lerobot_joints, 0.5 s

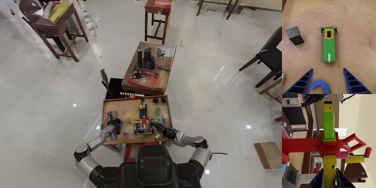R joints -51 -50 97 -73 120 56 5, 431 -58 147, 50 87 0, 1 -1 100, 20. L joints -45 59 -65 -94 12 49 3, 511 287 52, 71 9 -70, 15 -99 3, 48. Camera 51 19 1338, 50 -1 -87, -4 -100 -2
{"right_j1.pos": -51.1, "right_j2.pos": -49.6, "right_j3.pos": 97.1, "right_j4.pos": -73.0, "right_j5.pos": 119.8, "right_j6.pos": 55.9, "right_j7.pos": 4.5, "right_grip.pos": 19, "left_j1.pos": -44.5, "left_j2.pos": 58.9, "left_j3.pos": -65.3, "left_j4.pos": -93.7, "left_j5.pos": 12.4, "left_j6.pos": 49.1, "left_j7.pos": 3.0, "left_grip.pos": 46}

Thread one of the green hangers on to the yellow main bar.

{"right_j1.pos": -51.1, "right_j2.pos": -49.6, "right_j3.pos": 97.1, "right_j4.pos": -73.0, "right_j5.pos": 119.8, "right_j6.pos": 55.9, "right_j7.pos": 4.5, "right_grip.pos": 0, "left_j1.pos": -45.8, "left_j2.pos": 54.7, "left_j3.pos": -66.2, "left_j4.pos": -85.8, "left_j5.pos": 12.3, "left_j6.pos": 46.0, "left_j7.pos": 4.5, "left_grip.pos": 46}
